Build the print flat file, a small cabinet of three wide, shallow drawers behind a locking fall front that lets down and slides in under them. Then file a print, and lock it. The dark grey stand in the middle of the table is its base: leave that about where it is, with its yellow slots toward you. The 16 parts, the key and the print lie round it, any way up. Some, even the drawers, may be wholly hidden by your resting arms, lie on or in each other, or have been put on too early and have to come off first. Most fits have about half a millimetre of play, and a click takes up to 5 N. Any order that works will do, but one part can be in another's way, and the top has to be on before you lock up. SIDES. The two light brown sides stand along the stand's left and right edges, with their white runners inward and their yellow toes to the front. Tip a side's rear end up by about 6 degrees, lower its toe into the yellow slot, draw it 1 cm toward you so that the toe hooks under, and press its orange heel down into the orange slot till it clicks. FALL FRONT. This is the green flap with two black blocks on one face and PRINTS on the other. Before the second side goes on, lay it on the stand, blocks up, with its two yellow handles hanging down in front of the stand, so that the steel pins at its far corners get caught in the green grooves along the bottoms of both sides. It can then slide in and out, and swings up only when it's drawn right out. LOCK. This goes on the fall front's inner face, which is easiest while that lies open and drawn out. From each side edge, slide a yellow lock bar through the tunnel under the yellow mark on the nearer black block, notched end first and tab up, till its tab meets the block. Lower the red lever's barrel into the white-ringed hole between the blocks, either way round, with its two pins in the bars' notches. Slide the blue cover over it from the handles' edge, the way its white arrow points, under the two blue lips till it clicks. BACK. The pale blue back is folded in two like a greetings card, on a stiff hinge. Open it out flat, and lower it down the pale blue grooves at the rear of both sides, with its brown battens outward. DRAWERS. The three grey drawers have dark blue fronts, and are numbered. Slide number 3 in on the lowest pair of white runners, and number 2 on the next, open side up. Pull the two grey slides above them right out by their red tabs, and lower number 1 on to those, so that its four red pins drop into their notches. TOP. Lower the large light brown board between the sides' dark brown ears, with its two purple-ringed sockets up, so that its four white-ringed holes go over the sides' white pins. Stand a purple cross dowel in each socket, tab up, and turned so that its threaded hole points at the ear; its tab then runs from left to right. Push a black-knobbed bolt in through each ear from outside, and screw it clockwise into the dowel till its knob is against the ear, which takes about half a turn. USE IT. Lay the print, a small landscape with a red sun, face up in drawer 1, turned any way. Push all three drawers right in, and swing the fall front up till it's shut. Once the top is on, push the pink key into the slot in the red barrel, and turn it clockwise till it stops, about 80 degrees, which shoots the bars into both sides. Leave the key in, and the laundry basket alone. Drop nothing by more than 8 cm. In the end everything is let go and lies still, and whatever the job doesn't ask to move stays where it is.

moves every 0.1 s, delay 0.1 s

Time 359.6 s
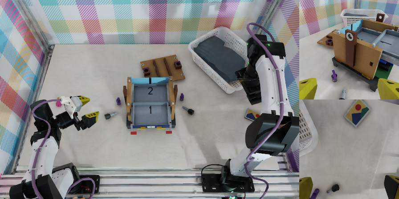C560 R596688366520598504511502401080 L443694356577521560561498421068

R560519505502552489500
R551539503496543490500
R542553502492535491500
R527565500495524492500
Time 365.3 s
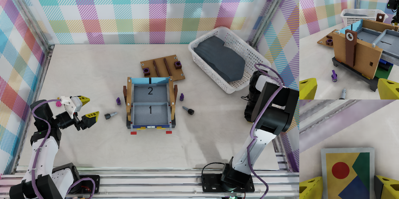C560 R619741366528595484453500412055 L443694356577521560561498421068

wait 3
R500491500
R500482500
R496471499500498500490
R492459499500496501490
R477445499501486501490
R462434499503476501490
R447429496502467502490
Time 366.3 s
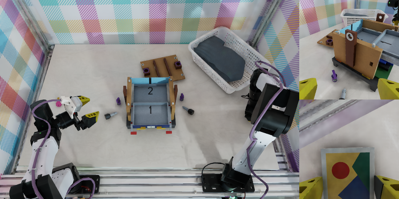C560 R614732366529595487461499408055 L443694356577521560561498421068

R441433489500463503490
R440440482496462503490
R441444478494461503490
R441443479494461502490
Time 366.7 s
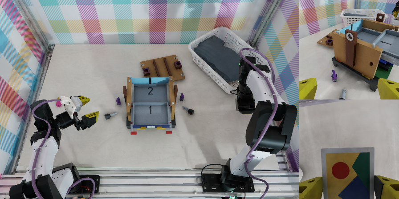C560 R595714365529596501500501400055 L443694356577521560561498421068

R442438482497461502490
R443433485499461502490
R444433483499461502490
R442440481499460501490
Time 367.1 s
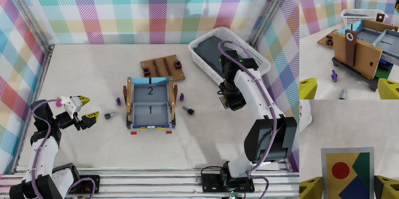C560 R575697364525596512540501408055 L443694356577521560561498421068

R440446479499458500490
R437461477499456500490
R435471479499454500490
R435487481500453500490
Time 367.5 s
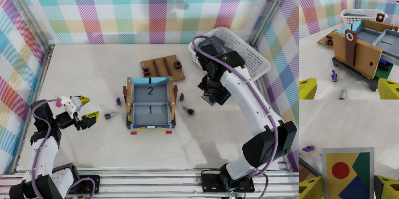C560 R554686360517596521577500436055 L443694356577521560561498421068

R433496485501453501490
R431504489503453501490
R428511494504452502490
R424516498505451502490
